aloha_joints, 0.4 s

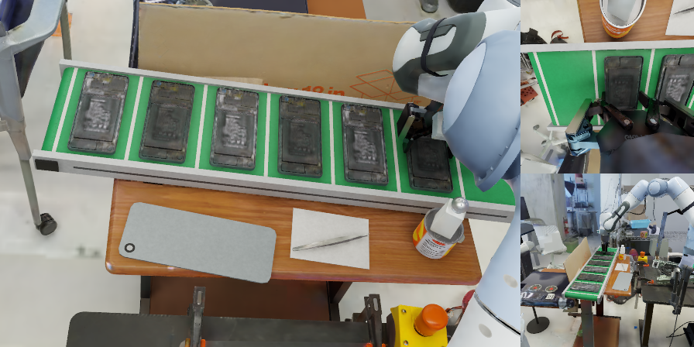R joints -26 44 1 -97 -2 141 -16, 611 -281 47, 0 0 -100, 13 99 0, 75. Camera 1 200 893, 54 -18 -82, -9 -98 15
[-0.448, 0.765, 0.017, -1.689, -0.030, 2.461, -0.285, 0.85]

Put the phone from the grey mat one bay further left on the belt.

[-0.450, 0.743, 0.018, -1.700, -0.030, 2.447, -0.286, 1.00]
